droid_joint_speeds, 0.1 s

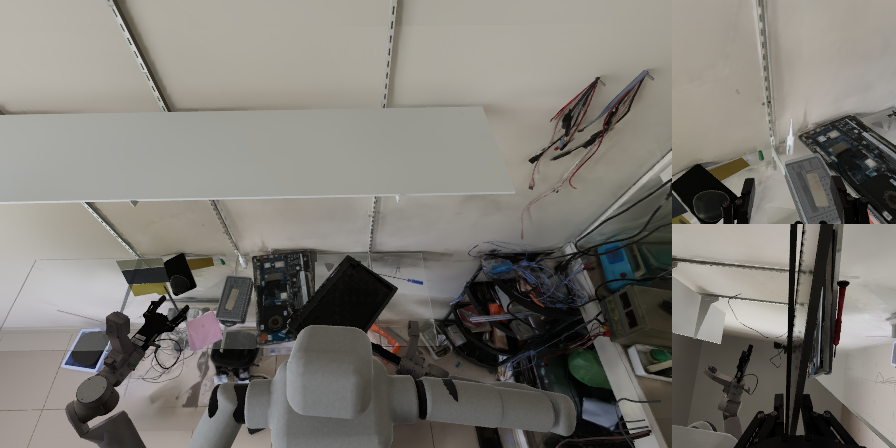R joints -50 81 -22 -128 112 -7 49, 195 -86 60, 45 88 13, 12 8 -99, 16. L joints 63 28 -93 -126 -64 34 -60, 256 441 253, 89 -38 -24, -39 -92 1, 70. Camera -98 -10 1182, 55 -1 -83, -2 -100 0

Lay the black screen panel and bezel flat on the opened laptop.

[0.32, -0.02, 0.09, 0.03, 0.05, 0.51, -0.13, 1.00, 0.00, 0.00, 0.00, 0.00, 0.00, 0.00, 0.00, 0.00]
